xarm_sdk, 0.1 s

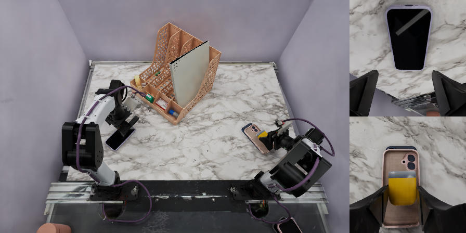R 239 -382 70, 76 45 -48, 53 -85 4, 41. L 273 310 88, 10 0 -99, -62 -78 -7, 84. Camera -168 52 958, 50 -1 -87, 0 -100 1
right.set_servo_cartesian([238.9, -382.2, 70.0, 175.7, -61.5, 35.7])
right.set_gripper_position(414)
left.set_servo_cartesian([273.4, 309.7, 88.2, -176.1, -4.5, -39.1])
left.set_gripper_position(841)

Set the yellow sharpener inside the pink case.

right.set_servo_cartesian([236.2, -377.4, 52.7, 178.5, -61.2, 33.2])
right.set_gripper_position(283)
left.set_servo_cartesian([273.3, 309.7, 88.2, -176.1, -4.5, -39.1])
left.set_gripper_position(847)
